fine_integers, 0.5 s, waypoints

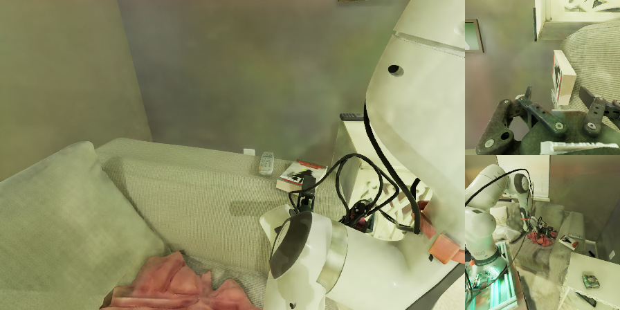R 554 99 2, 56 -82 -9, -2 10 -99, 88. Camera 288 502 391, 71 -48 -51, -58 -81 -5
55392,9950,228,-5724,19757,-17791,8764

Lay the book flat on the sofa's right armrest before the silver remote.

55001,10388,1117,-5749,19649,-17880,8800
